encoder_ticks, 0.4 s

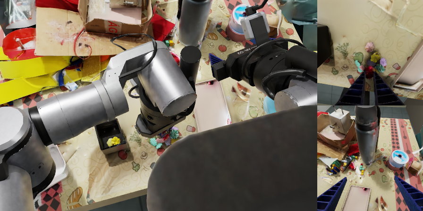R joints -10 -8 -6 -139 -14 87 -93, 435 -221 179, 80 12 -59, 15 -99 0, 103. L joints -78 22 -71 -83 72 85 -3, 323 -27 49, -1 1 -100, 26 -97 -1, 17. Camera 101 46 836, 34 -10 -93, -27 -96 0
1937,1962,1975,469,1887,3042,992,103,1163,2300,1236,1101,2873,3018,2013,17

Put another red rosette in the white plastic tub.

1937,1962,1975,469,1887,3042,992,103,1148,2309,1250,1081,2886,3036,2003,0
